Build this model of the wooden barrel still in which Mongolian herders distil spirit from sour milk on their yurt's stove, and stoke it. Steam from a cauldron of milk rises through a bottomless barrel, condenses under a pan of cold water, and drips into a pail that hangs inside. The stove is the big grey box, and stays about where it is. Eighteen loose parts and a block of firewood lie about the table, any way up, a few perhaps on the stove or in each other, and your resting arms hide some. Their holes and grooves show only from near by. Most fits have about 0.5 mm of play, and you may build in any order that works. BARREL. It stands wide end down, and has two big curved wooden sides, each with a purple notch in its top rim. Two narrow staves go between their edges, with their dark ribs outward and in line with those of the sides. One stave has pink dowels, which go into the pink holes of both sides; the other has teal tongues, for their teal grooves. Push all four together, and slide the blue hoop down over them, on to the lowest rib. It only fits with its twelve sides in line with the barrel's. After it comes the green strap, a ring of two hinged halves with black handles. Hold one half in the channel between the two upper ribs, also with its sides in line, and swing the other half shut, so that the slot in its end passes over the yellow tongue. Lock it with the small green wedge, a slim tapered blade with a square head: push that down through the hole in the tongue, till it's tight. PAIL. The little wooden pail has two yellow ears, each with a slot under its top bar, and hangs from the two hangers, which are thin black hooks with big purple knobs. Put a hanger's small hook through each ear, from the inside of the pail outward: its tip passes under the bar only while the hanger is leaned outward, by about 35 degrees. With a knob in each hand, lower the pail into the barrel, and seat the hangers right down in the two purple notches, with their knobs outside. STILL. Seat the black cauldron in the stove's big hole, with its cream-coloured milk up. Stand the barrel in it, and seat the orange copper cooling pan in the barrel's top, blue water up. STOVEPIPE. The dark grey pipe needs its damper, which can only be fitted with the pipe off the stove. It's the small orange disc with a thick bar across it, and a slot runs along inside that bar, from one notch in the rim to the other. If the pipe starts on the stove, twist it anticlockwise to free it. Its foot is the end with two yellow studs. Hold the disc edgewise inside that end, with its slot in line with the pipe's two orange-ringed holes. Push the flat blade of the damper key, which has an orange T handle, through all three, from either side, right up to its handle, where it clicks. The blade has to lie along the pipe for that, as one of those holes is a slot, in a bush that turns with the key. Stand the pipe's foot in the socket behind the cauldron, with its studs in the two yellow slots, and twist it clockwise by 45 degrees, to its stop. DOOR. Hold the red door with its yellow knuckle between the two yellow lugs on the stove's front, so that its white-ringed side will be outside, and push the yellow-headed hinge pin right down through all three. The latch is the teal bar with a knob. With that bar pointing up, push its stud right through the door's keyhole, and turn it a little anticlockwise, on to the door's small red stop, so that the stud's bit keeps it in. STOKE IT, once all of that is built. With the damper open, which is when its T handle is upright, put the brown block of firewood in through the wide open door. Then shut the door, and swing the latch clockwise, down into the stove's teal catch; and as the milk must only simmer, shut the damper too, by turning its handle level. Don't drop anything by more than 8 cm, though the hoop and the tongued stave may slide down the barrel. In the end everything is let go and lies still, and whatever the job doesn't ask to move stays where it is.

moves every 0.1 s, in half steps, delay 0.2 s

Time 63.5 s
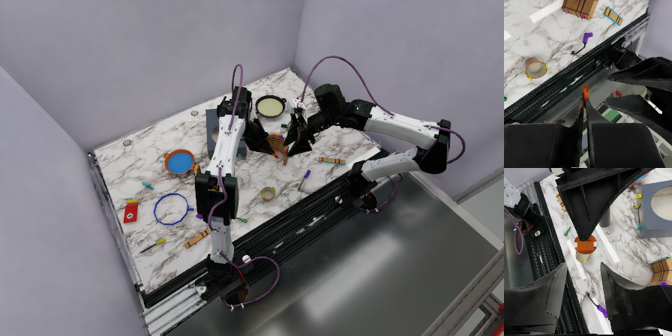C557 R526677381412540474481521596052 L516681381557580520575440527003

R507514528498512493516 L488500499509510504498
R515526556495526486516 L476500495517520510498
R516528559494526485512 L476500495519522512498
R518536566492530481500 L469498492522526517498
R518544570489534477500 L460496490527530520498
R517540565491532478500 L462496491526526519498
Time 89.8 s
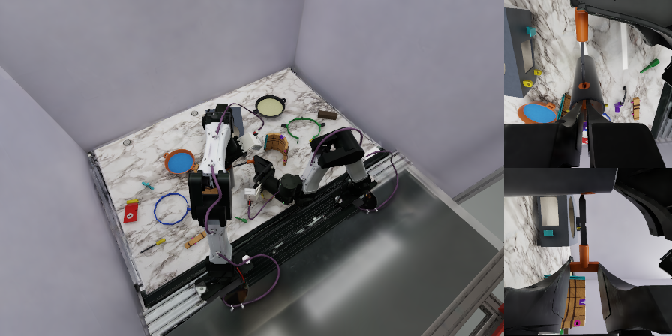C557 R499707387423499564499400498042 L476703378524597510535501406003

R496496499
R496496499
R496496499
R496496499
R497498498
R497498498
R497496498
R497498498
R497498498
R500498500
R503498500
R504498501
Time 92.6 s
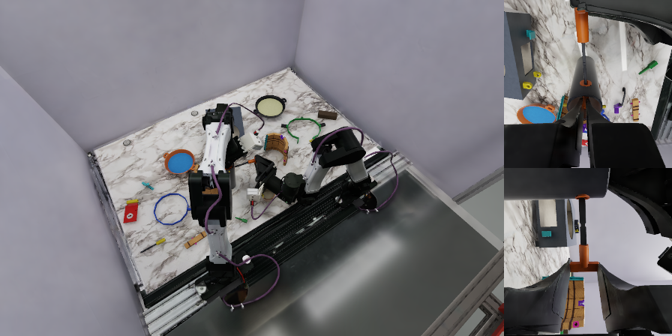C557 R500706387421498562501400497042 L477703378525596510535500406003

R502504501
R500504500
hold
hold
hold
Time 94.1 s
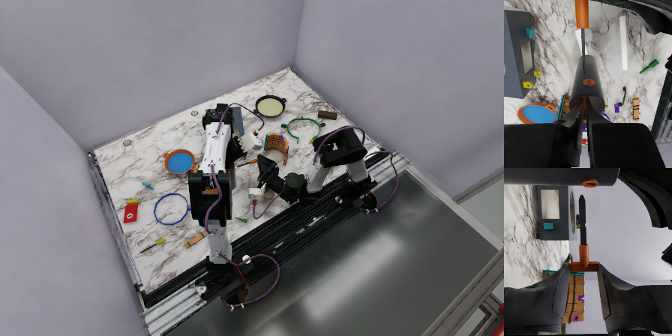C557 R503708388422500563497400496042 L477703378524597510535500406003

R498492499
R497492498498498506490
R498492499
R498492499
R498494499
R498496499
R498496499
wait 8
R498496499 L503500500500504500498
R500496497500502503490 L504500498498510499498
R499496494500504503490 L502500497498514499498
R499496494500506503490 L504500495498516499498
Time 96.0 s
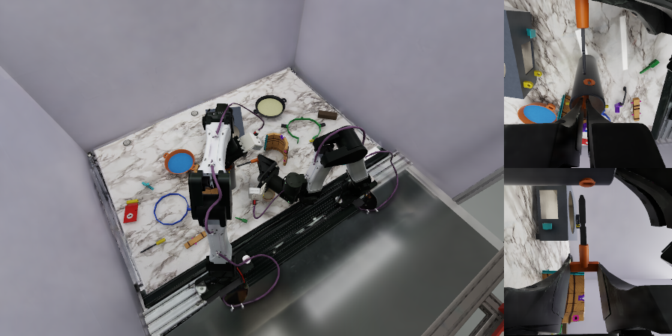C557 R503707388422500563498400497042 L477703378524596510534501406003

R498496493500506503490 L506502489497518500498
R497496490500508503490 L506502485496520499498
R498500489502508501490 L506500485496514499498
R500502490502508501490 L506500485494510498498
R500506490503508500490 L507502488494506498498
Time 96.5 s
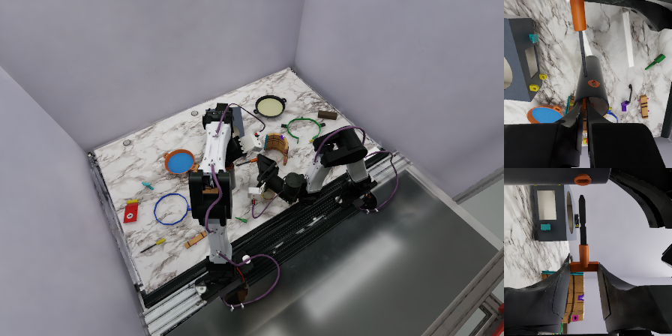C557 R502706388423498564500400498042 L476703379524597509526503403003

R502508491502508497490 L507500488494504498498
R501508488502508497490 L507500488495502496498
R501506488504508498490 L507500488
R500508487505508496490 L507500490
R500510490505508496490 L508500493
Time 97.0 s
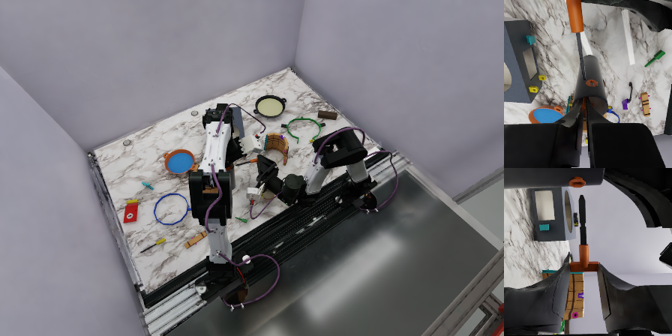C557 R502705387425498566502400498042 L476703379524597507523501403003

R501508488505508496490 L506500495
R501506488504508498490 L504500498
R501506488504508498490
R501508488504508498490
R503510490504508498490
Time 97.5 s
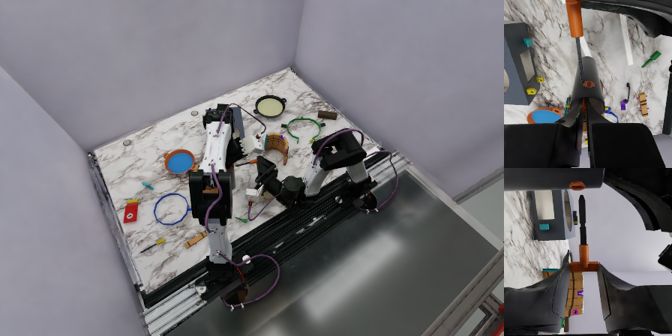C557 R502705386427497568501400498042 L477703378526596506522500403003

R501508488504508498490
R501508488504508498490
R501508488504508498490
R500510490504508498490
R499510492505506496490
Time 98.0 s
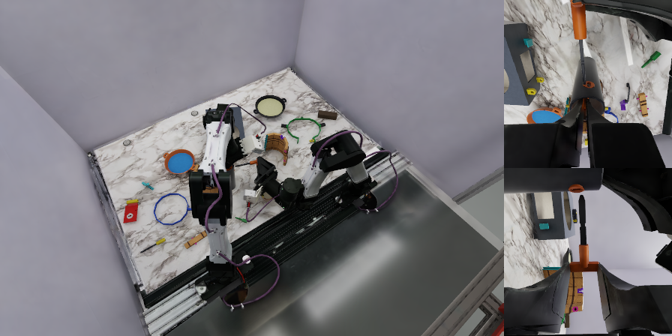C557 R502705385429497570501400497042 L477703378526596506522500403003

R496510492504506498490
R495510494504504498490
R493510492
R495510494
R493510492
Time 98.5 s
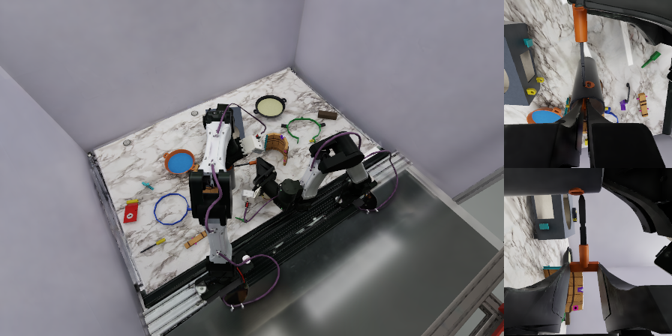C557 R501705384431497572502400497042 L477703378526596506522500403003

R493510492
R490510493
R490510493504500495490
R490510493504500495490
R490510493504500495490
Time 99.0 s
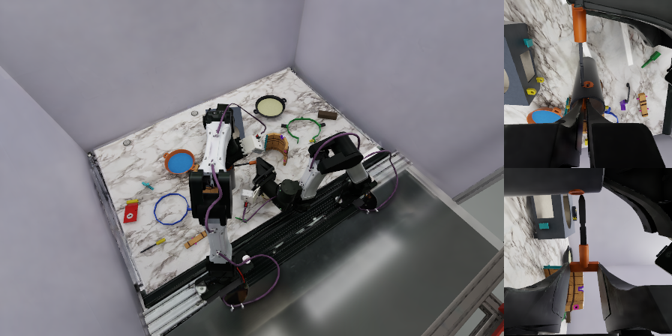C557 R501705384432497573502400497042 L477703378526596506522500403003

R492510491504500495490
R492510491504500495490
R492510491505498494490
R492510491505498494490
R493510492505496494490
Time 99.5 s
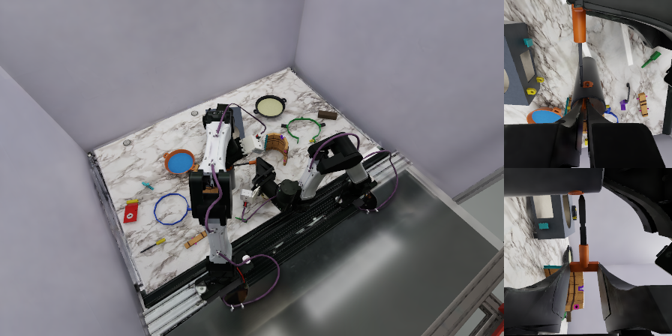C557 R501705384433496574503400497042 L477703378526596506523500403003

R493508492504496495490
R495504494
R495500494
R495500494
R495500494
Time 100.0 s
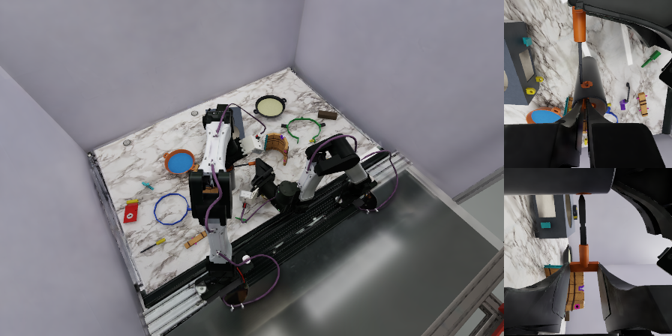C557 R501706384433497574500400496042 L477703378526596506523500403003

R496500495
R496500495
R496500495
R496500495
R495500496
R495500496
R495500496
R495500496
R495500496
R495500496
R497500498
R498500499
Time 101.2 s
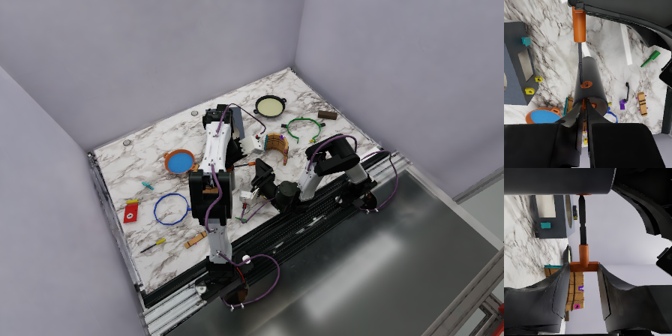C557 R501706384433497574500400496042 L477703377526597505523499403003

R503500500
R506500502 L502500504
R508500503 L502500504
R509500504
R514500505 L502500504
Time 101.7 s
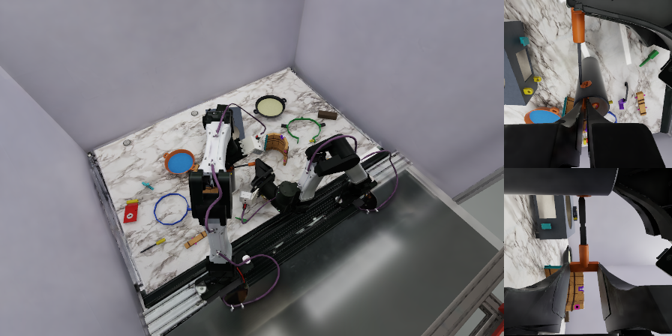C557 R500706384432497574500400495042 L477703377526597505523499403003

R515500506 L502500504
R517500508 L502500504
R517498508 L501500506
R517496508 L501500506
R516496509 L501500506
R516494509 L501500506
R516494509 L502500504
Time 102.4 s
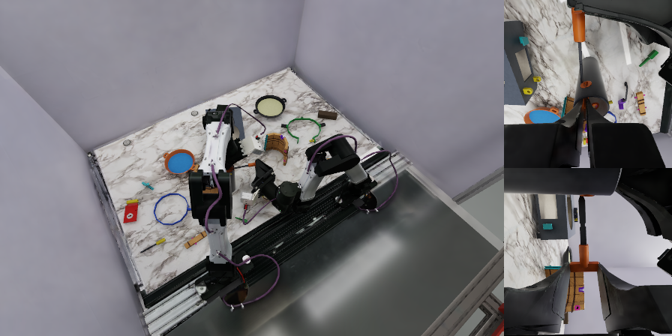C557 R500707383431497572499400495042 L477703377526597505523499403003

R514494508
R511492508498506503490
R511494508498506503490 L499500494
R512498511499508502490 L498500489
R513502512500510500490 L495500486493500502498
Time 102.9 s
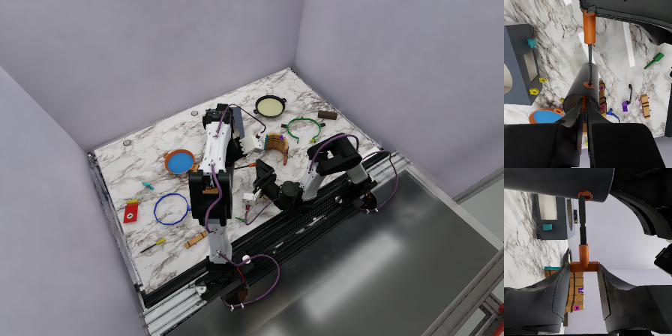C557 R501706383429497570500400495042 L478703379527596508523502403003

R510504513501510498490 L494500485494500505498
R510504513501510498490 L492500487494500505498
R510504510501508498490 L492500487495500504498
R507504510501508498490 L492500487495500504498
R508504509501506498490 L494500488495500504498
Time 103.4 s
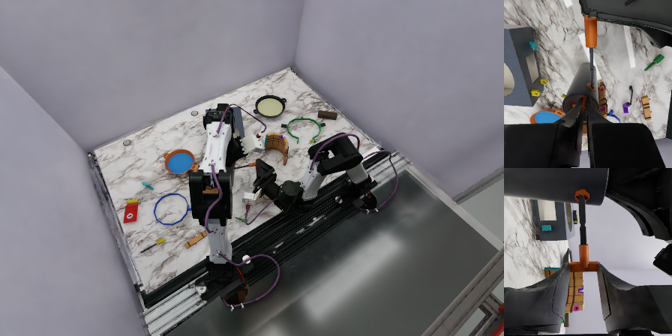C557 R501706383429497570501400496042 L478703379527596508522502403003

R505504506 L493500492
R500502503 L493500500
L494500505
L495500506
L495500506
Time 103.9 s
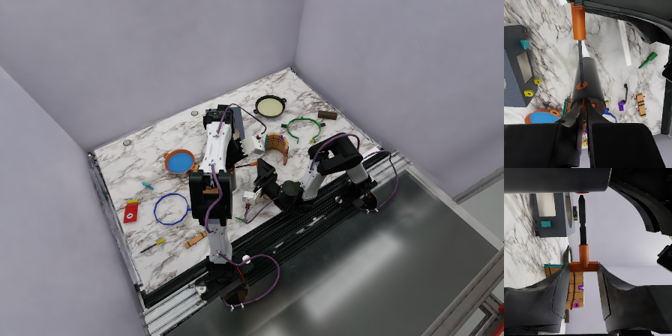C557 R502706384431497572500400496042 L478703377527596505522499403003

L495500506
L498500506
L498500506
L498500506
L499500504
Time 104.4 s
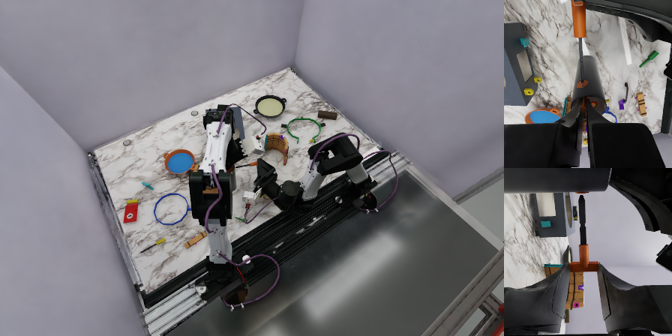C557 R502706384431497572500400496042 L477703377526597505522499403003

hold
hold
hold
hold
hold
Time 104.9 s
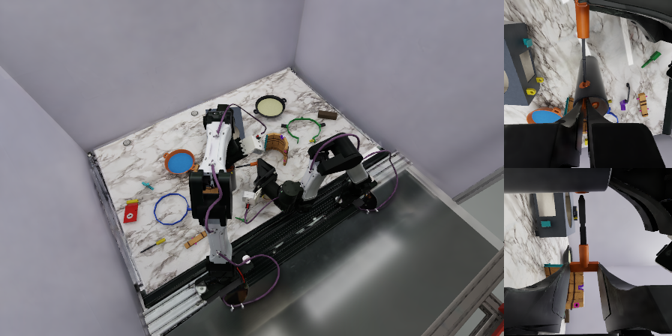C557 R502706384431497572500400496042 L477703378526596506522500403003

R500500503502496497490 L501500498500496500498
R501498506504494495490 L501500498500492500498
R501496508502490494490 L500500497500488500498
R500490510502488494490 L500500497498484499498
R498486509502486494490 L500500497498482499498
R497488508502484494490 L500502497498480499498
R494498508502482494490 L501502496497480500498
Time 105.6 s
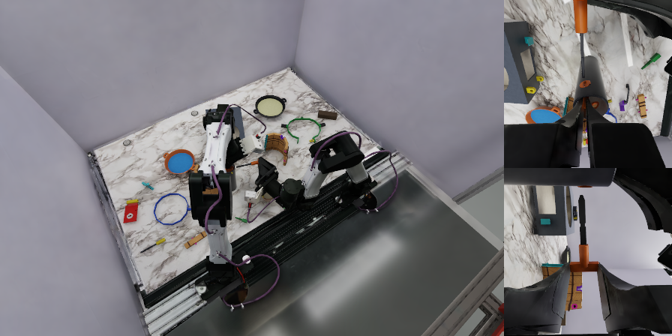C557 R503706385429498571498400494042 L477703378526596508525501403003

R493502510502480494490 L501502496497480500498
R490502510501478496490 L500500497499480502498
R488500509501476496490 L500502497500480500498
R488498506501474498490 L501502496500480500498
R488498506500472500490 L500502497498480499498
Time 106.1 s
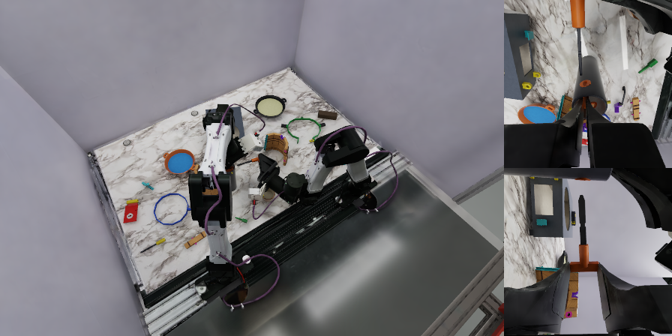C557 R503705388423499564495400492042 L477703377525596510534501406003

R489498504500472500490 L501500498498480499498
R489494504499474502490 L501502498498480499498
R488488503498474503490 L501502498497480500498
R488486503498474503490 L500502497499478502498
R490490500498478503490 L500502497499480502498
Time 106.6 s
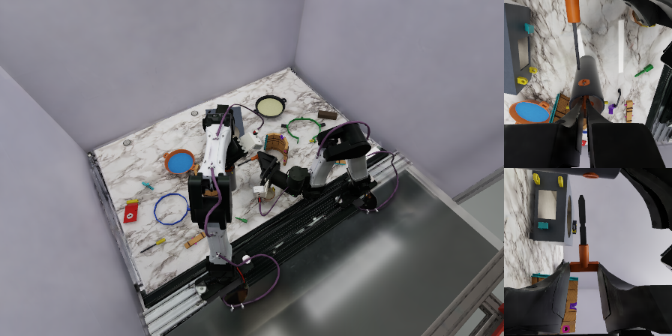C557 R503706391416500554493401490042 L477703377524596511543500410003

R492494494498484503490 L501502498500480500498
R493498490498490503490 L503502500500484500498
R496498489496492502490 L503502500500488500498
R498498493496496502490 L503502500500492500498
R499498494
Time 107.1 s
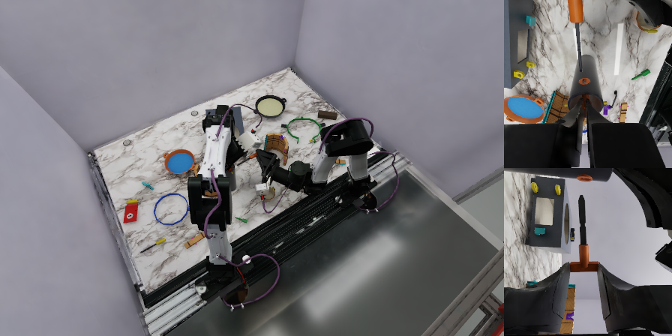C557 R501705392412500547494401489042 L477703376523596514551500414003

R501498496
R500500497
hold
hold
hold
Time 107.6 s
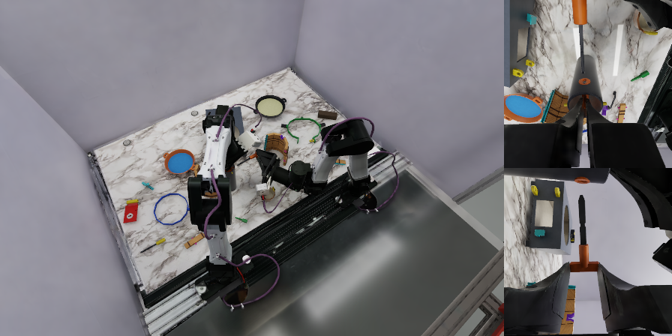C557 R501704392411500546496401490042 L477703376522596514553500415003

hold
hold
R498500499
R496500499
R494500498502498501490
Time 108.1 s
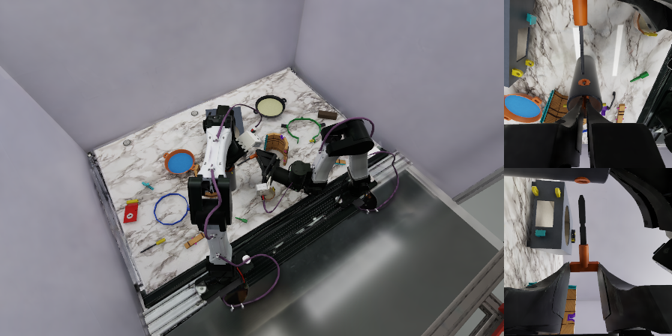C557 R501704392411500546496400491042 L477703376522596514554500416003

R492500497
R491498496
R489498494
R488500493
R486500492
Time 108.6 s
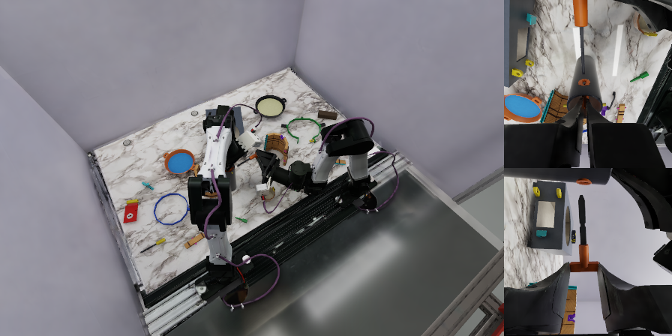C557 R501705392411500545495401491042 L477703376522596514554500416003

R486500492
R488500493
R488500493
R488500493
R490500493
R494500495
R498498496
R500494500
R500492500
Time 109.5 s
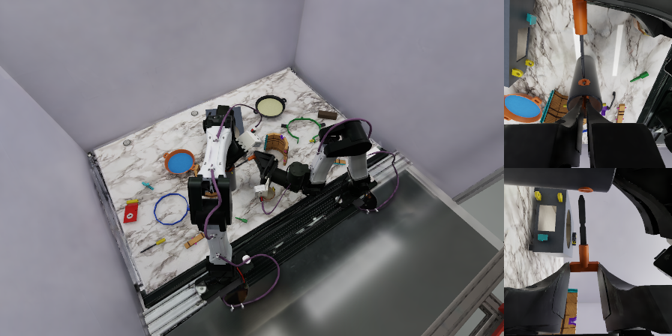C557 R499705391411500545495401491042 L477703376522596514554500416003

R502494501
R500494500
R500494500
R500494500
R500494500
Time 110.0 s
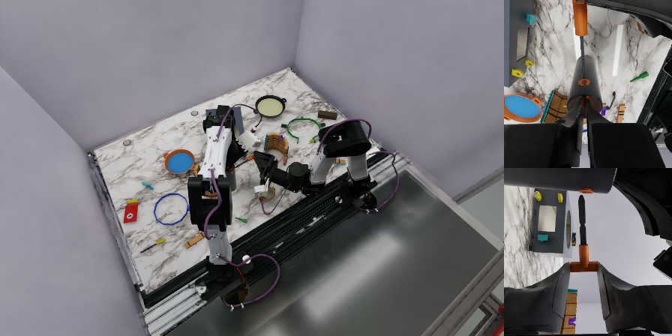C557 R499705391410500545495401490042 L477703376522596514554500416003

R500494500
R500494500
R500494500
R500492500
R498492499
R498490499
R498490499499498504490
R500492500
R500492500
R502492501
R502492501
R502492501
R502492501
R502492501
R502492501
R502492501
R502492501
R502492501
R503494502
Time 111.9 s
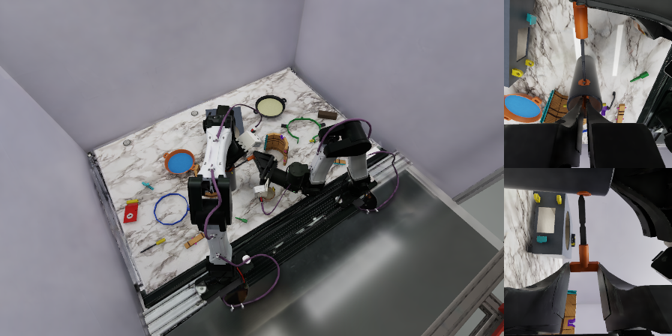C557 R499705390410500544496401490042 L477703376522596514554500416003

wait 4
R500500500
R498500499
hold
R497500498
R496500499
R494500498
R492500497
R491500496
R491500496
R489500494
R488500493
R486500495499500502490
R486502495
R488504493
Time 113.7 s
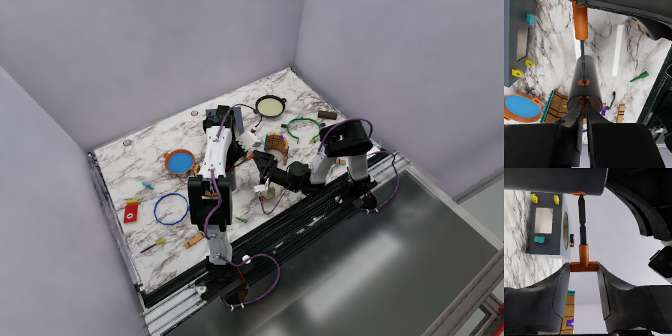C557 R499704390410498544497401490042 L477703376522596514554500416003

R489504494
R489504494
R489504494
R489506494
R494510495
R496512495
